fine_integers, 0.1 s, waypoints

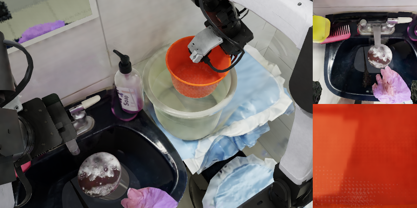R 330 -312 276, -9 -44 -89, 99 -11 -4, 22. L 275 175 421, 46 1 -89, -1 -100 -2, 94. Camera 26 97 825, 42 -26 -87, -52 -85 0
32987,-31229,27614,20882,18885,-5379,2201,27530,17468,42147,-30385,214,-7384,9400

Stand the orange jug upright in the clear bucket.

34362,-28633,28748,19967,19096,-4404,0,27527,17471,42151,-30384,213,-7385,9400
